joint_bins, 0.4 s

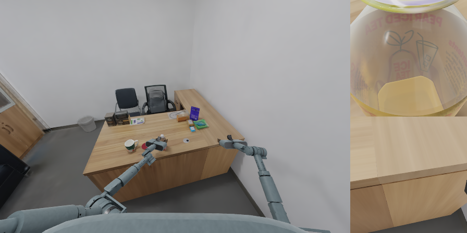R joints 115 -77 -88 -80 17 53 -7, 657 -402 208, 80 1 -60, 2 -100 2, 88. L joints -111 -104 112 -48 37 14 -35, 746 123 115, 83 -28 -48, -32 -95 0, 76. Base. Camera 21 1 908, 81 1 -58, 1 -100 0

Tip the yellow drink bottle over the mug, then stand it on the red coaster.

128 128 128 128 128 128 128 254 128 127 127 128 129 128 128 149 128 128 128
